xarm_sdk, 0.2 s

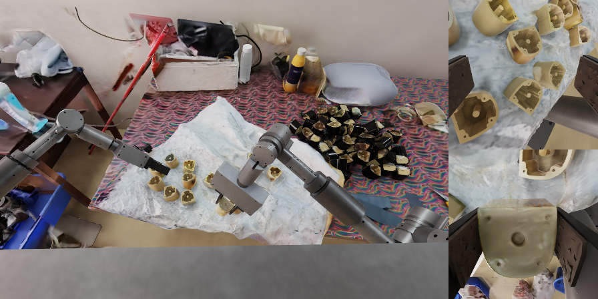R 345 -16 95, -1 27 -96, -58 -78 -22, 46. L 477 209 112, -5 -70 -71, -61 -55 58, 77. Base. Camera 87 -3 758, 59 -1 -81, -2 -100 0
right.set_servo_cartesian([345.1, -15.7, 95.4, -167.3, 9.7, -34.3])
right.set_gripper_position(504)
left.set_servo_cartesian([477.3, 208.9, 111.6, 141.1, -23.3, -30.2])
left.set_gripper_position(843)
base.move(0.0, 0.0, 0.0)

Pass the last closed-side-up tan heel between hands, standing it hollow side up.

right.set_servo_cartesian([357.2, -5.9, 103.5, -161.2, 14.2, -33.3])
right.set_gripper_position(10)
left.set_servo_cartesian([469.3, 200.9, 116.8, 137.1, -26.7, -29.2])
left.set_gripper_position(846)
